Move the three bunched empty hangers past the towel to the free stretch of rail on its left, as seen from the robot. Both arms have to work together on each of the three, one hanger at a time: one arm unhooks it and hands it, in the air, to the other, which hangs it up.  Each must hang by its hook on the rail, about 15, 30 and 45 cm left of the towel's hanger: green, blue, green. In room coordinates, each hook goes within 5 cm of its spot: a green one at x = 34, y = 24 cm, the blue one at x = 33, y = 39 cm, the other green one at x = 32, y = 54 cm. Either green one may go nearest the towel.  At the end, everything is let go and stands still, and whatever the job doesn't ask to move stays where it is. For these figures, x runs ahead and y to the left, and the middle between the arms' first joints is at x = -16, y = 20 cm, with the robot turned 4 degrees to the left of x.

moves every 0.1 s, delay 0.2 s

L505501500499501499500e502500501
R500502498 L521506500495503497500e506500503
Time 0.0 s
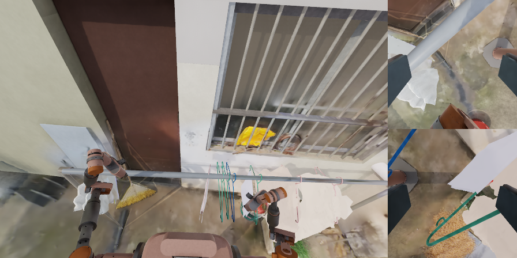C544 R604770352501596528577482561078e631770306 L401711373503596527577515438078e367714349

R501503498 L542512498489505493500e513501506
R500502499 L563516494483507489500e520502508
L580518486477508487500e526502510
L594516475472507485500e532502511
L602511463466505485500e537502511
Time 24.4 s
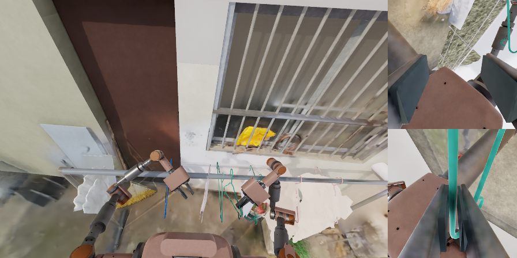C544 R567716326429555456570563465007e631750328 L504728345564543436571435527046e393729352

R500471489481499500495e491497506 L525478495487500500500
R500476490481499501495e490504502 L521482496489500500500
R500479491481499501495 L519483496491500499500
R499479491481500501495 L518483496491500500500
R498479491481500501495 L519483496490500500500
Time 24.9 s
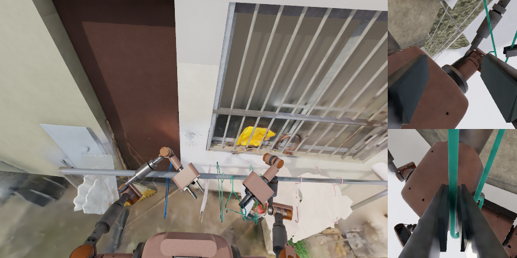C544 R566700321429536439570548446007e628747333 L517717342563526427571444542046e408728353

R484474493484500501495 L526477495486500500500
R470468494488500500495 L532471494483500500500
R459467496495499500495e463486522 L535468493481500499500e528491499
R453469498e456480526 L536468493481500499500e527491498
R460474498 L529475494485500500500
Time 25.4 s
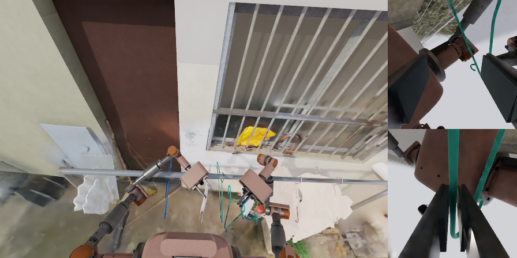C544 R558686318428516432569532434007e624748334 L529705339563507423571456555046e419727353

R470480498 L522481495489501500500
R485490499 L511490497494501500500
R495497500e491498503 L504497499
Re495500501
hold
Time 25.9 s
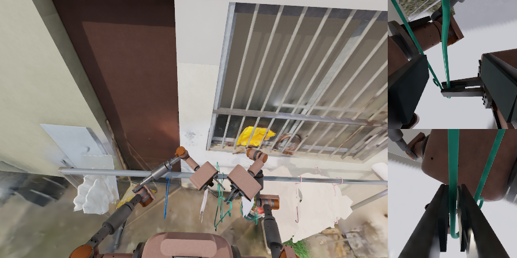C544 R543677317429516432569533436007e610740342 L540695336563492422572468562046e428725351

hold
hold
R498500500 L498500495
R496500500 L496499489500501501500
R497500500 L496499490
R497500500e487502501 L500500490500502500500
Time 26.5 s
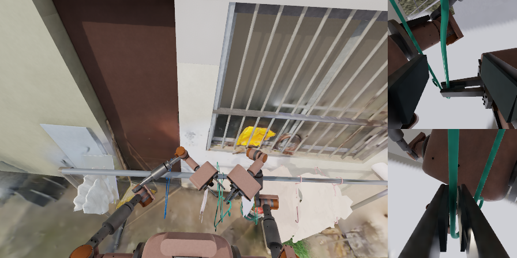C544 R543677317429516432569533435007e609741342 L540694336563492423572468562046e428725351

R495500500e484502501 L503499488499502500500e498494503
R495499500 L503499487499502501500e496493503
R495500500 L503500487
R495500500 L503500489500501501500
R497500500 L501499493
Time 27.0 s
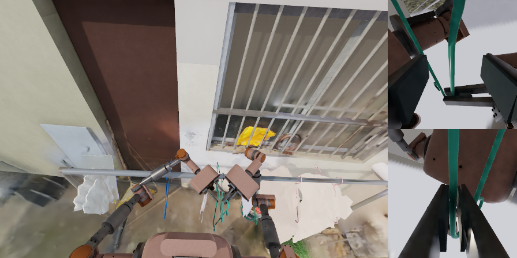C544 R541677317429516432569532435007e605741342 L540694330560491421574470560046e426724352

R498500500e487501500 L502499494500501500460
R497500500e485501500 L502499493500501500460
R497499499 L502500494500500500473
L502500497500499500492
L500500499500500500494
